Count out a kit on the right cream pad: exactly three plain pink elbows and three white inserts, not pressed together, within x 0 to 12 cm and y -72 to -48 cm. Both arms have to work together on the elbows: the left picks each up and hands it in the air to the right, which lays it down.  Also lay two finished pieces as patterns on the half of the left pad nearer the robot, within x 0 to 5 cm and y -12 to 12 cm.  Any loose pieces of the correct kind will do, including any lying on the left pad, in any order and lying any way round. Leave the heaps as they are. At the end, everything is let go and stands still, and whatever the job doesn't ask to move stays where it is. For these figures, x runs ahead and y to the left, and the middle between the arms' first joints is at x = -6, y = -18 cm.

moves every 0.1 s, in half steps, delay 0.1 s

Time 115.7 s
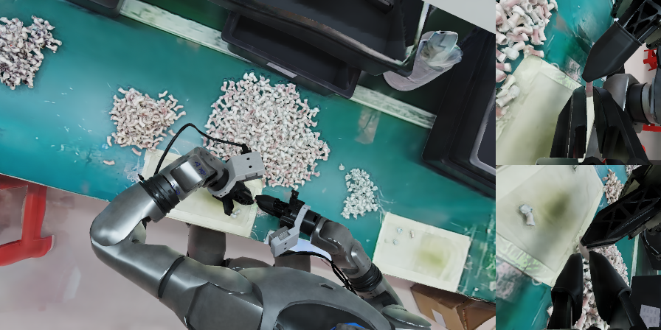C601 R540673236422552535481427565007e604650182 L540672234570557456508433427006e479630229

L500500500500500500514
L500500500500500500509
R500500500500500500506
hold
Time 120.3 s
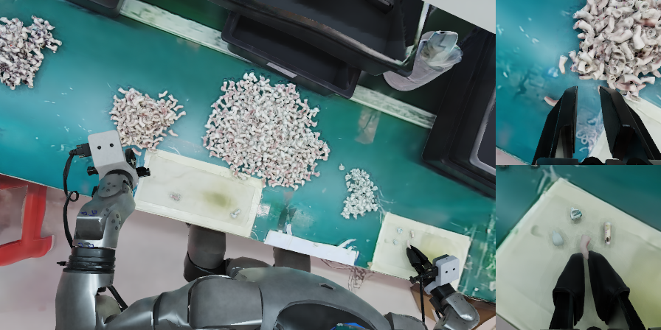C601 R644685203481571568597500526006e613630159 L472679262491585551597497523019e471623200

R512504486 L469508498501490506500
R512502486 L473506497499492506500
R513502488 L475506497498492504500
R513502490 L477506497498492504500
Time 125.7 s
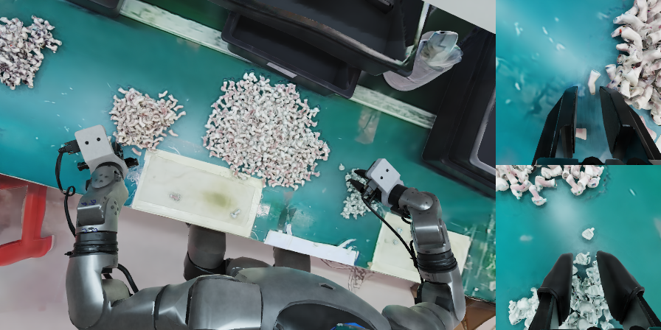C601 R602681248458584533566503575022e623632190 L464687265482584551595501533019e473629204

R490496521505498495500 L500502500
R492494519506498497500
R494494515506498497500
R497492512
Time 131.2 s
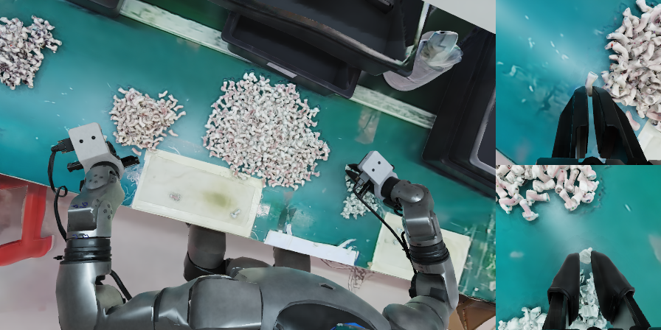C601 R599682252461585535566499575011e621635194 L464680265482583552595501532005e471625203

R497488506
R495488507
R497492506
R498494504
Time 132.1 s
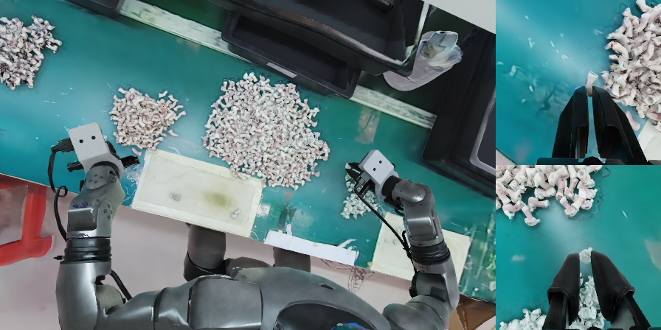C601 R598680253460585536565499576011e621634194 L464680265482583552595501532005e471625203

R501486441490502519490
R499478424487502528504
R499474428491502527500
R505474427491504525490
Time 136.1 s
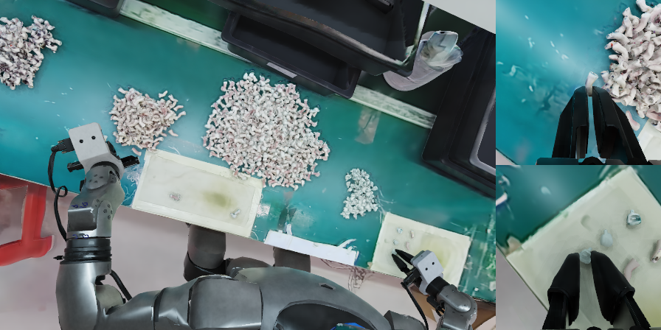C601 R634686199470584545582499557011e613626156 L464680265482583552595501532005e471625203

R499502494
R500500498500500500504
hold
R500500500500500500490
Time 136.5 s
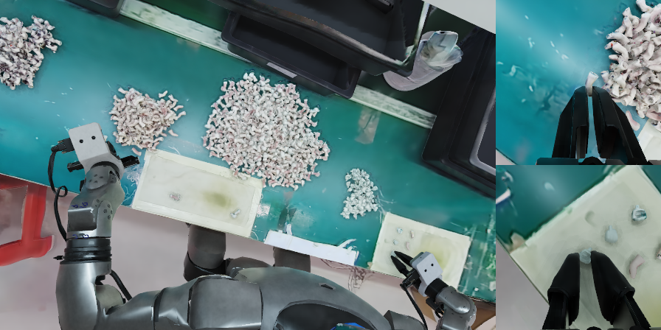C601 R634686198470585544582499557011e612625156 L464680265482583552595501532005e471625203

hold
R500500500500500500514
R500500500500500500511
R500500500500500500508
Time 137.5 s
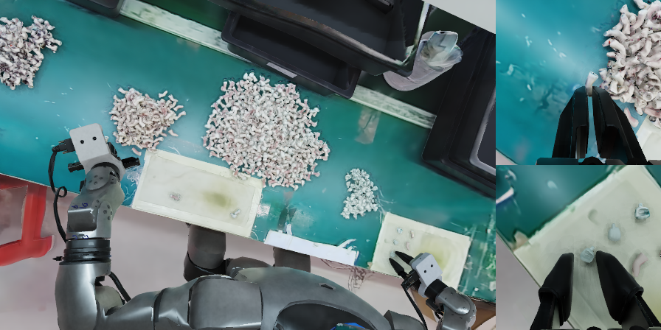C601 R633686197470585543582500557021e612624155 L465680264486585551596499528005e471624202

R453446532510480499500 L547492472495534474500
R455456532510480499500 L536492482496526480500
R448466534510480497500 L532494480496524482500
R438476536510480497500 L534494478496524482500
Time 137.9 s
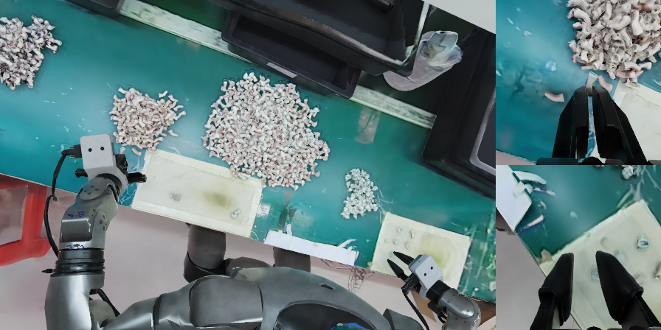C601 R626679199466584542577499564021e611619151 L473679259508587549598485511005e469619200

R434480534510478499500 L531496476496524484500
R431484532512476499500 L533496476496526484500
R425486531512476499500 L535496476496528482500
R427488529510476499500 L534496478498526484500
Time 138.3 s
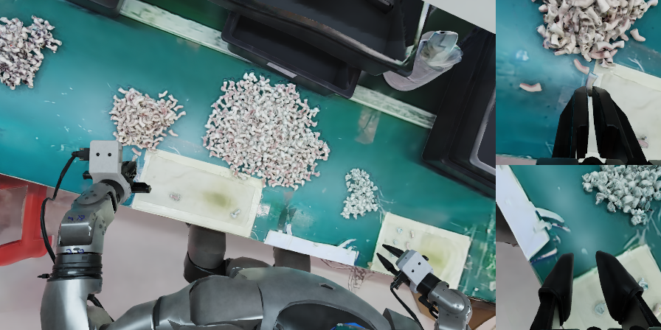C601 R615675205461582542568494573021e610618150 L479678255524586545597475497005e469617199

R425486529512474501500 L537496475498526482500
R423488529514474500500 L541498473496528482500
R431488526514476500500 L537498475496526484500
R427488527516474500500 L541498475496528484500
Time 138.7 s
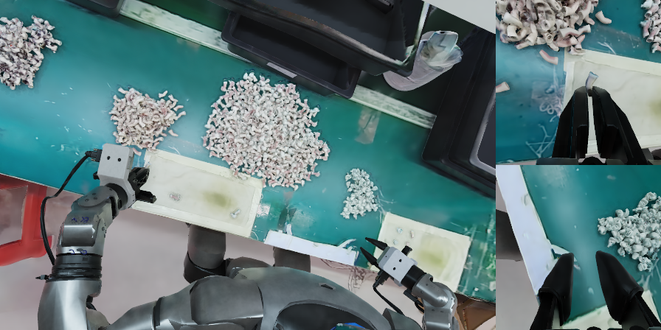C601 R603673210456579542556489582021e609618150 L485677251540583539592465481005e469615199

R423488529518472502500 L547498470496532482500
R436490524514476502500 L537500475496526486500
R434490522516476502500 L541500475496528484500
R426488525520472502500 L551498472496532482500
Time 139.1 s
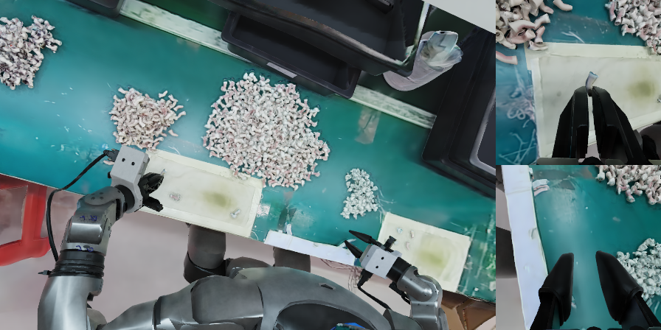C601 R593671214449575542544481588021e610620152 L493676248553579530584456467005e468614200

R442488519516478502500 L540498477496526486500
R440490517516478502500 L543500475496528486500
R434490520518474502500 L553498473496532484500
R420486526526468501500 L569498468494542483500
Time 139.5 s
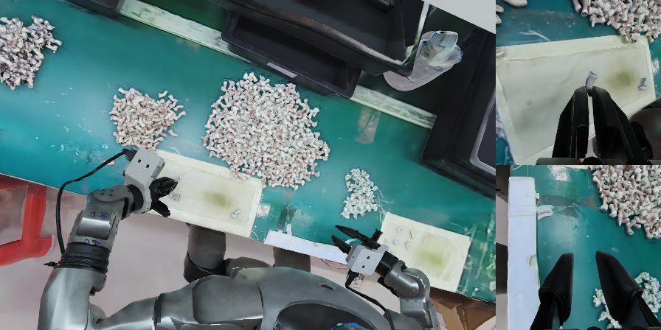C601 R583670218444571542533472590021e611624154 L501675245564574519572449454005e468615203

R418486522526468501500e495546525 L572498465494544483500
R420486520526468501500e491550525 L574498465492544485500
R420486520526466501500 L574498465492544485500
R424488517526466501500 L576500463491544489500
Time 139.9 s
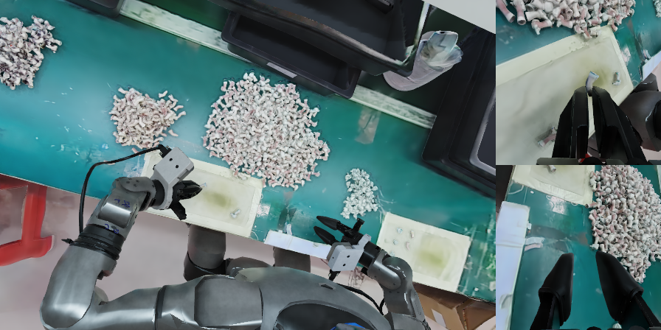C601 R571668224437564543517457589021e611632159 L514674242574567500552442437005e469617209

R423486515528466501500 L576502463489544489500
R425488515528466501500 L576502463487546491500
R425490515528466501500 L576502465485546494500
R425494515526468499500 L576504463483548496500
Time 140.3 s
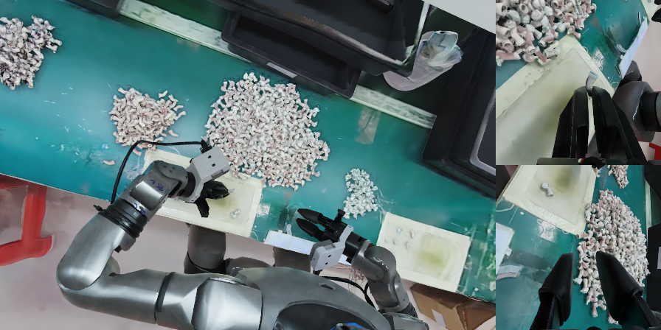C601 R560666228430558541500442582021e610639166 L528672239576561478528438427005e472623219

R429498513526468499500e473542542 L572504465483544496500
R448500506518476500500 L545508470486532500500
R454508505516478500500 L515510478488516503500
R457512507516480498500 L501508488495506505500
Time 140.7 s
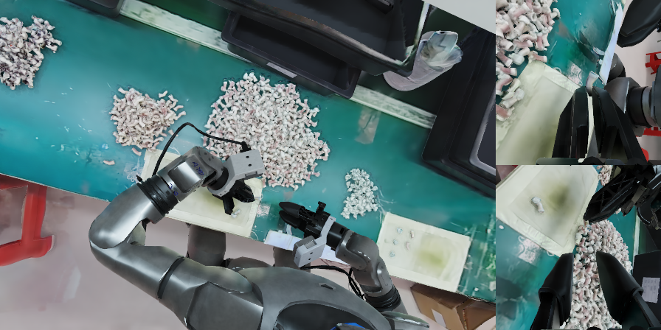C601 R551667232425554538488432573021e607646173 L540672235571556458509433426005e479631228

R455510509518482500500 L501502494
R460508505510486501500 L504500498
R464506504506492501500 L504500498
R468502504504494502500 L504500498
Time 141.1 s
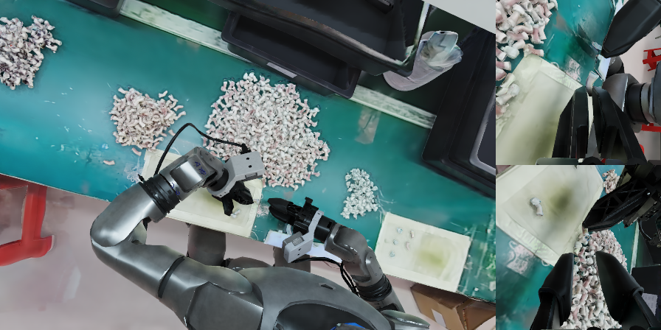C601 R546670234423553536481428567021e605648177 L539672234570557456509432427005e479631229

R472500503
R476498503504496503500
R478496503502496504500
R478496503
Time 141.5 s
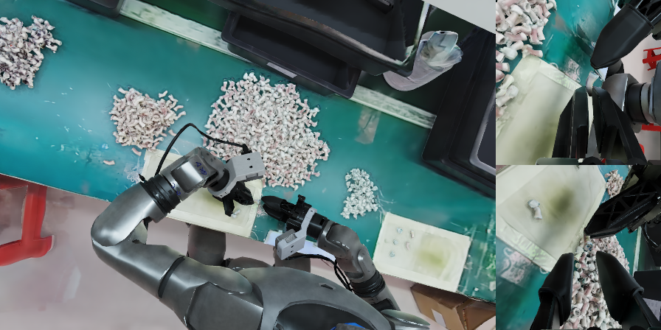C601 R544672234423554535481428567021e603650178 L540672234569557455509432427005e479631229

R476494503504496503500
R478496503
R480492500504496503500
R484490500504496503500
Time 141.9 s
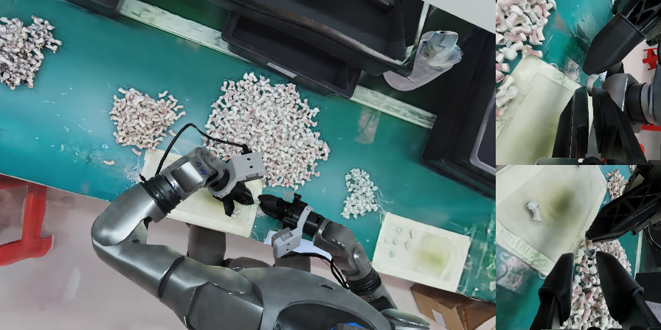C601 R542673235423554535481428567021e602650179 L540672234569557455508432427005e480631229

R486488500504496503500
R486486500504496503500
R486486500504496503500
R486486498504496503500
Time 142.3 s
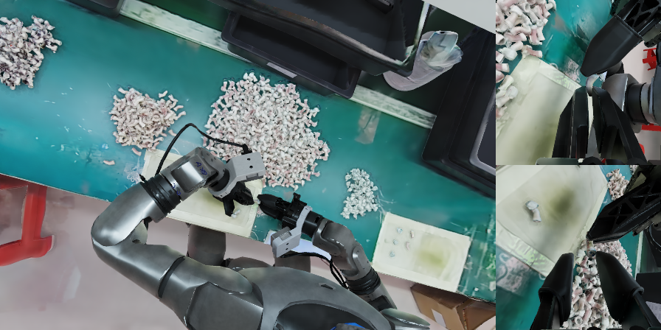C601 R542673235423553535481428567021e602651179 L540672234569557455508432427005e480631229

R490488497
R494492499
R496496500
hold
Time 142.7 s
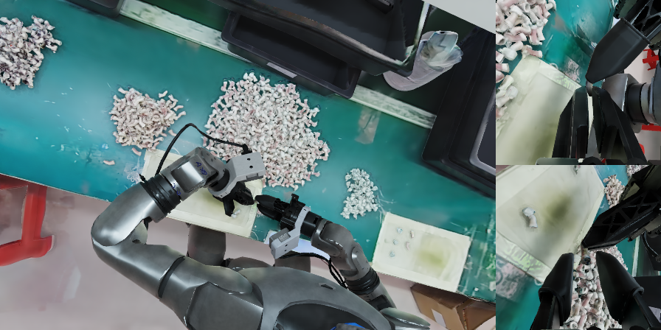C601 R540672235422552535481427566021e601651180 L540672234569557455508432427005e480631229

hold
hold
hold
hold
R500500500500500500485
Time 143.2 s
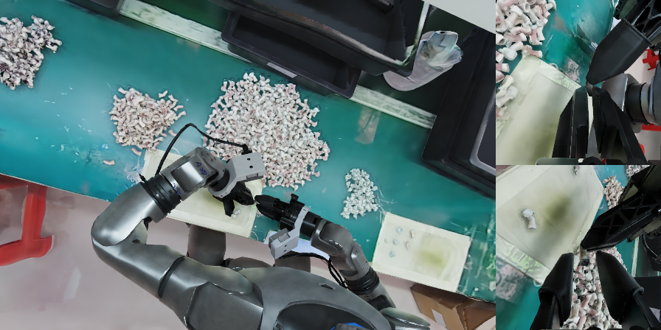C601 R540672235422552535481427566021e601651180 L540672234569557455508432427005e480631229

R500500500500500500485
R500500500500500500492
hold
hold
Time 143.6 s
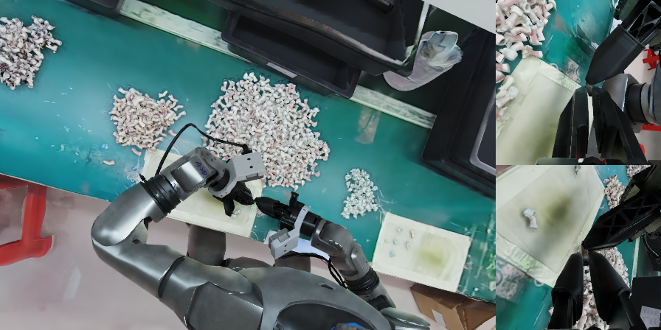C601 R540672235422552535480427566007e601651180 L540672234569557456508432427005e480631229

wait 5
L500500500500498500519
L500500500500500500519
L500500500500500500512
hold
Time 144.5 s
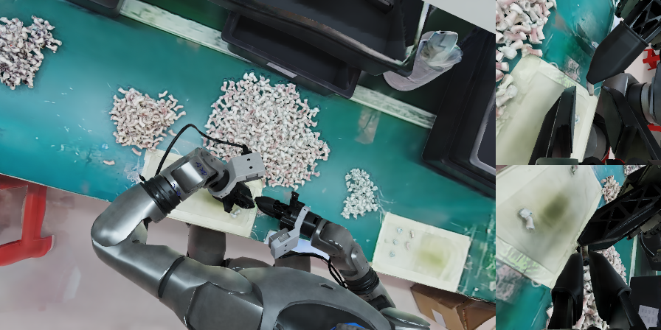C601 R540672235422551535481426565007e601651180 L540672234569557456509432427022e479631229

hold
hold
hold
R520498502498502500500 L494498503
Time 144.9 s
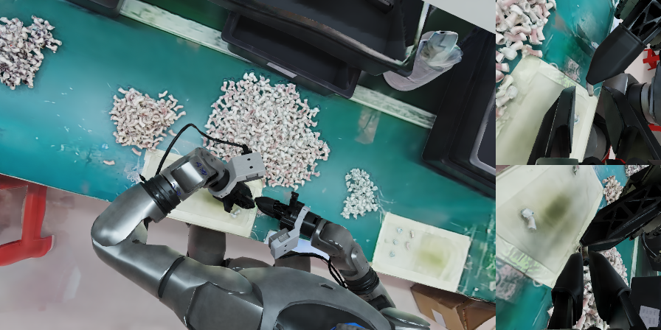C601 R540672235422552535481427565007e601651179 L540672234569557456509432427023e479631229

R539498503496506502500 L488496503
R556496499487518506500 L479494507500498498500
R562496495479530511500 L473492507
R566496492475538513500 L465490510500492496500
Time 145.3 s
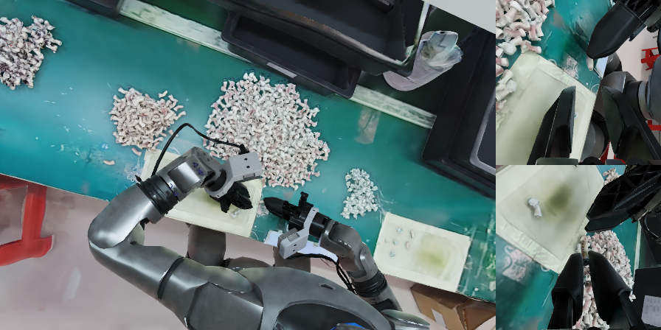C601 R546672234423552536486430570007e604648177 L538672234570556455508431428023e478629228

R568498492477540511500 L459486511499490494500
R567498488477540511500 L451484514499492494500
R567498484477540509500 L450480516501496494500
R566498482477540509500 L450478516504504500500
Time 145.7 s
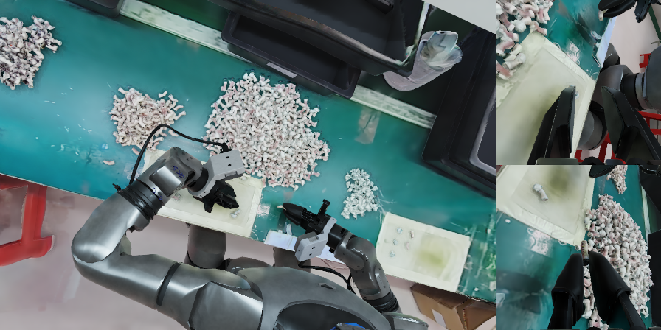C601 R557672231429554545507442581007e606643167 L530670235572554457510430429023e474624225

R568500482477542509500 L448478516507510505500
R570502480477542509500 L465486512507508505500
R572502479479542507500 L481496508504504503500
R576502477479540507500 L495500505
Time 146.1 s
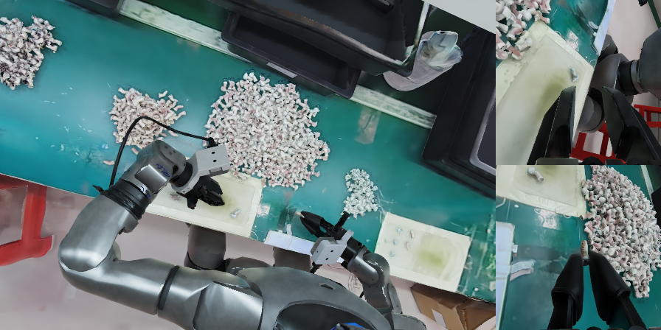C601 R567673226437557553530456584007e605636158 L523667237570555455508432428023e473619225

R578502475478540505500 L495500505
R581504472478542505500e483462462 L496500502
R583504472478542505500e480464466 L496500502
R585504470478542505500 L497500504
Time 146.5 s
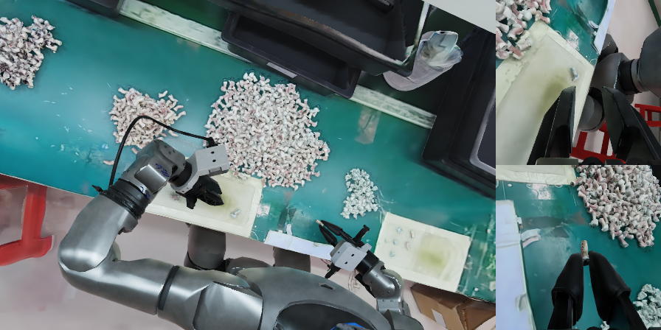C601 R579673221448562559552468580007e603629151 L523667237570556455508432427023e473619225

R588506465478540505500
R566506476484530502500
R568506476486528502500
R573508469484532504500
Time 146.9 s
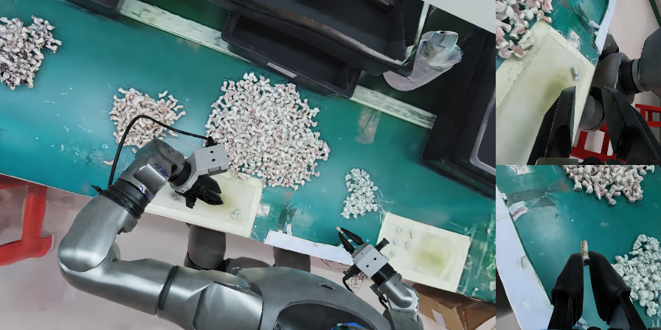C601 R591673217458566562568478570007e601624147 L522667237570556456508432427023e473619225

R571510467484530504500
R573506467488530503500
R578506464488530501500
R582508462488530501500
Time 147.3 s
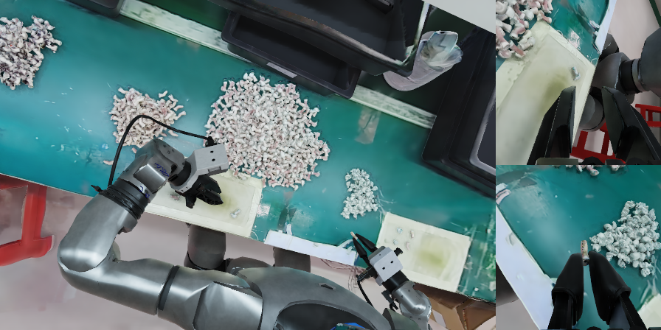C601 R601674213465569563579485559007e600622145 L522667237570556456508432427023e473619225

R586508461488530501500
R590508459490530503500
R593506457490532503500
R571502467492522501500
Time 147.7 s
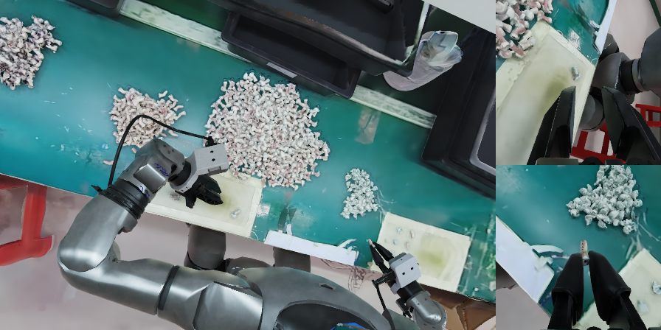C601 R613676207473571565588491546007e600621145 L522667237570556456508432427023e473619225

R571502467494520501500
R578502464496522500500
R593504457496528502500
R572500465496522500500
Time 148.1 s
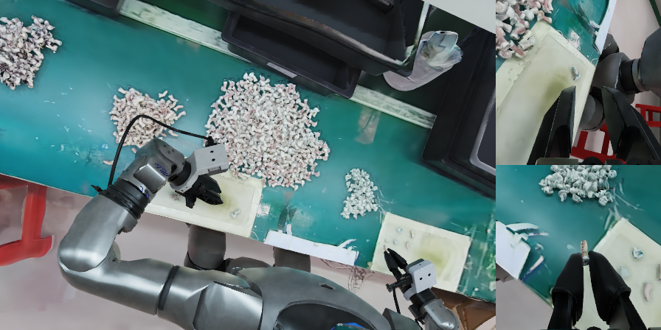C601 R624677203478571567593495536007e601622146 L522667237570556456508432427023e473619225

R570506465496520500500
R570510465496518500500
R576514463496520500500
R564510464496518500500
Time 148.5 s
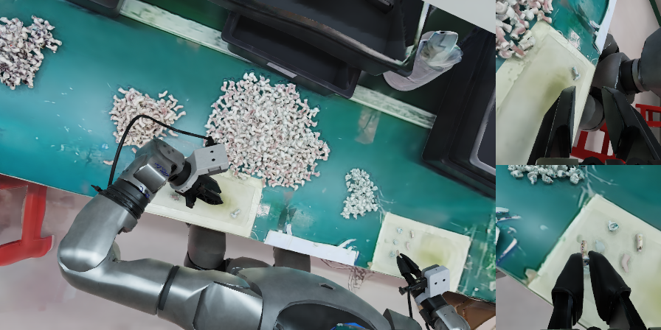C601 R633679199483571568596498527007e604624149 L522667237570556456508432427023e473619225

R551512468496516500500
R539514475496512498500
R534516478496512498500
R528516479496508498500
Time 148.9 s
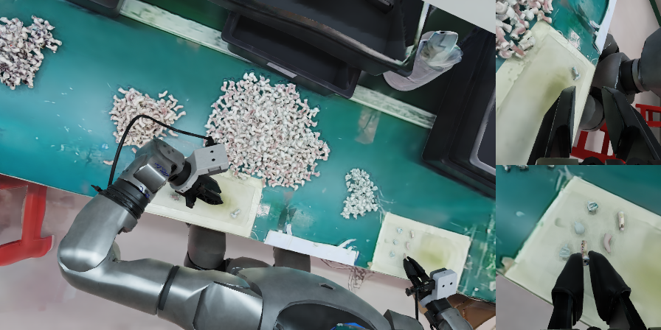C601 R640682197486570570598500520007e606627152 L522667237570556456508432427023e473619225

R523514477496508498500
R520512480496506497500
R516512482496504497500
R514512482496502497500
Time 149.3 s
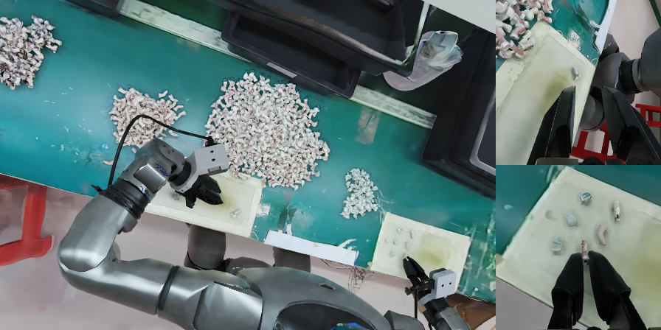C601 R641684196487570570598501518007e607630154 L522667237570556456508432427023e473619225

R514512482494504497500
R512510482494504497500
R512506484496504498500
R512502484
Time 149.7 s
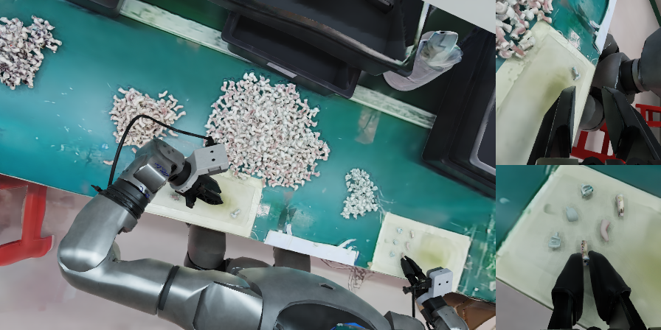C601 R641686196487571570598501518007e608631155 L522667237570556456508432427023e473619225

R512500484496504497500
R510498485496504497500
R510498487496504497500
R510498485496504498500
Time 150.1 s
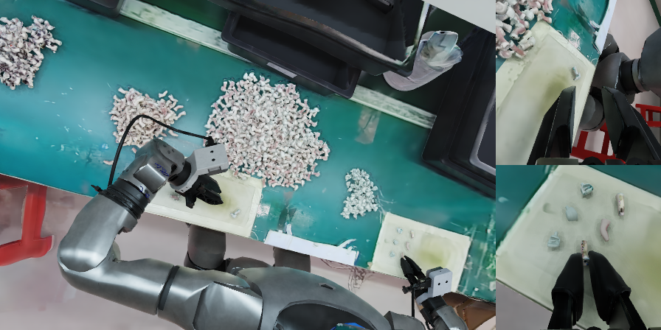C601 R641687195486570570598501518007e608631155 L522667237570556456508432427023e473619225

R510498487
R509498489
R505498495
R504498498
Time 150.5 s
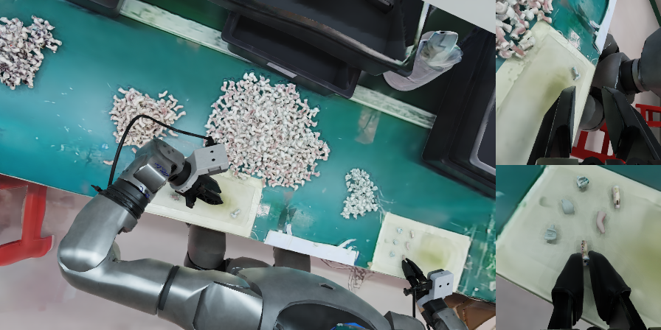C601 R643687194488572569599500516007e608631155 L522667237570556456508432427023e473619225

hold
hold
hold
hold
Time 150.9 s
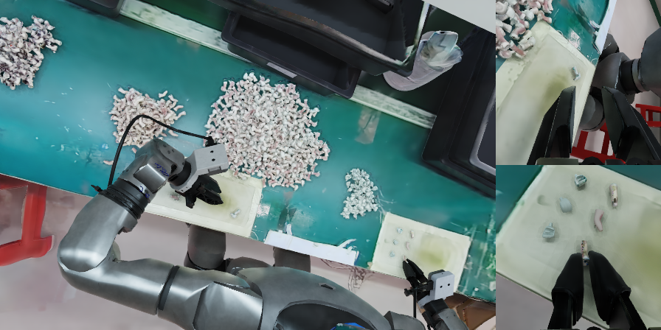C601 R643687193489572569599500516007e608631155 L522667237570556456508432427023e473619225

R500500502500500500539
R500500502500500500539
R500500502500500500527
R498500502500500500508
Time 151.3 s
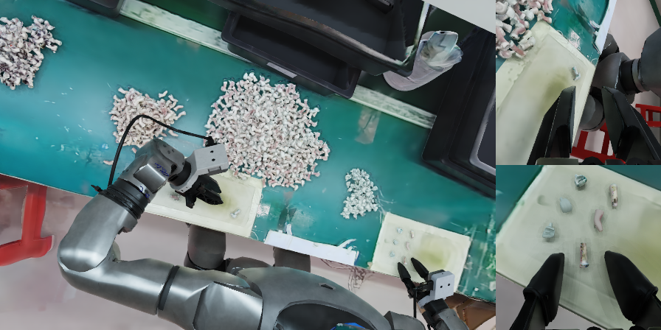C601 R643686193489572569599500516040e608631155 L522667237570556456508432427023e473619225

hold
hold
hold
R500490498
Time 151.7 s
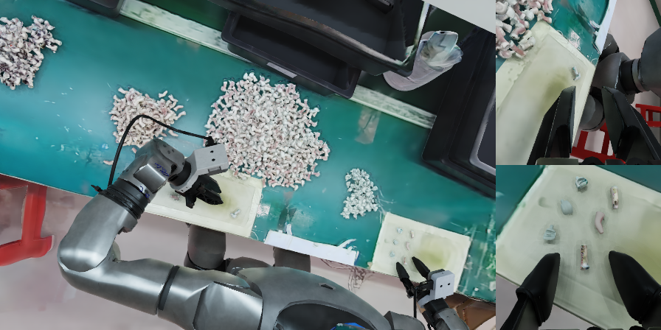C601 R643686194488572569599500517044e608630155 L522667237570556456508432427023e473619225

R500476498
R502452502
R503434508502500500500
R503414512
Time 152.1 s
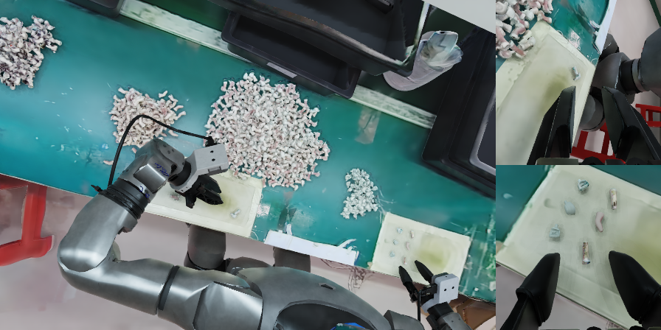C601 R642682192488573567599501517044e607627152 L522667237570556456508432427023e473619225

R504404514506500497500
R504430514508500497500
R504462514508500497500
R505486509
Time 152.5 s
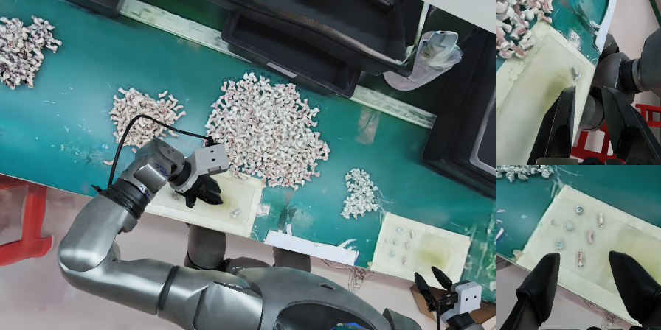C601 R643670193489573567599499517044e607619148 L522667237570556456508432427023e473619225

R504494503
R502496502
R502496502
R502496502
hold
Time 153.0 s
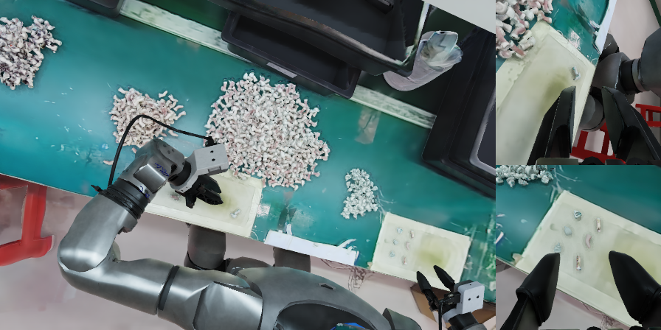C601 R643669194489572568599499517044e607618148 L522667237570556456508432427023e473619225

hold
hold
hold
hold
